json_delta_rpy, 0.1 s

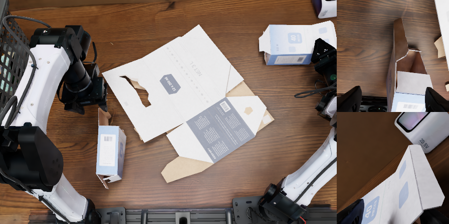R 451 -483 86, 99 1 -17, -11 -69 -71, 54. L 295 208 149, -24 -1 -97, 3 -100 0, 60. Camera 9 -30 870, 33 4 -94, -7 -99 -7

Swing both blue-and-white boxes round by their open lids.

{"right": {"position": {"x": -0.2, "y": 0.4, "z": -0.4}, "rotation": {"roll": 0.0, "pitch": 0.0, "yaw": -0.3}, "grip": 0.49}, "left": {"position": {"x": -1.3, "y": -1.9, "z": 2.0}, "rotation": {"roll": -0.4, "pitch": -0.9, "yaw": -0.3}}}
